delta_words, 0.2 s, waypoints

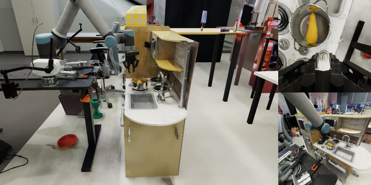R -60 406 1366, 5 100 -4, -94 3 -33, 26. Camera 612, 0 40 92, 100 0 0

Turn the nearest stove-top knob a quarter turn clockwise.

R left 7 down 29 away 37 tipaway 2 tipleft 3 open 1
